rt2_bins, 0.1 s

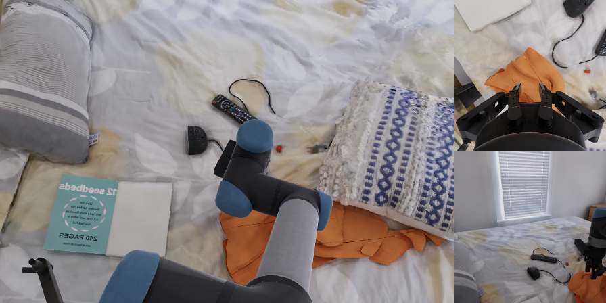R 462 32 177, 0 0 -100, 95 -31 0, 39. Camera -15 35 1208, 50 6 -86, 12 -99 0

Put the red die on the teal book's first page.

0 147 122 125 128 127 115 136
